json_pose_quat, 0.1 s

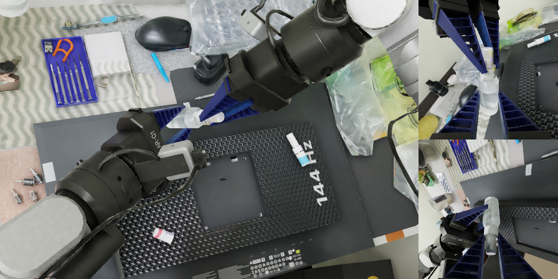R 390 -80 158, -19 54 -82, -12 -84 -53, 22. L 402 -55 116, 61 -76 -21, -75 -46 -48, 31. Camera 150 193 847, 27 -35 -90, -10 -94 33
{"right": {"position": [0.390, -0.080, 0.158], "rotation": [0.279, -0.954, 0.033, 0.107], "gripper": 0.022}, "left": {"position": [0.402, -0.055, 0.116], "rotation": [0.119, 0.593, -0.506, 0.615], "gripper": 0.031}}

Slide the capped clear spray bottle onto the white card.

{"right": {"position": [0.389, -0.079, 0.156], "rotation": [0.281, -0.953, 0.035, 0.107], "gripper": 0.000}, "left": {"position": [0.401, -0.056, 0.117], "rotation": [0.121, 0.592, -0.505, 0.616], "gripper": 0.000}}
